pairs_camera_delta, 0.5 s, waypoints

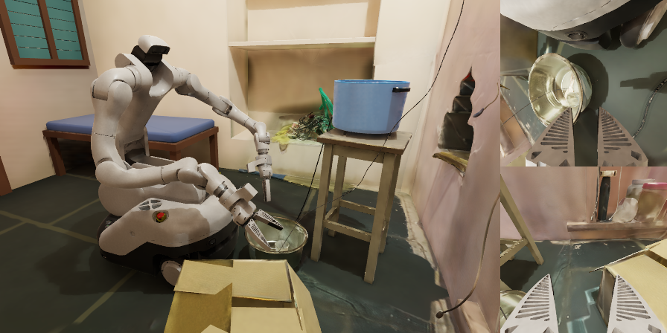R 86 252 948, 75 65 -11, -41 34 -85, 118. L 92 173 1435, 9 98 -16, -15 18 97, 50. Camera 899, 0 -94 -34

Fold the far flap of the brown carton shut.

R: position x=+37 y=+34 z=+38 rotation rx=-0.6 ry=-1.8 rz=+6.5 grip=+2 | L: position x=+0 y=+0 z=+0 rotation rx=+0.0 ry=-0.1 rz=+0.0 grip=+1
